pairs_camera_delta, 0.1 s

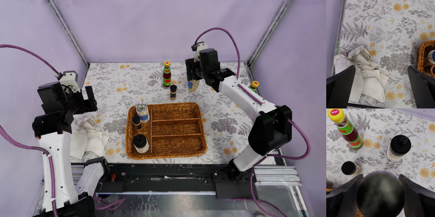R 154 -184 826, -22 -44 87, 96 -25 11, 58. L -333 -25 691, -8 -40 91, 99 -11 5, 85. Camera 855, -2 -50 -86

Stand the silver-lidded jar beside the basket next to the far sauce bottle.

R: position x=-28 y=-25 z=+18 rotation rx=+0.3 ry=+0.1 rz=+0.5 grip=-14 | L: position x=+0 y=+0 z=+0 grip=+1
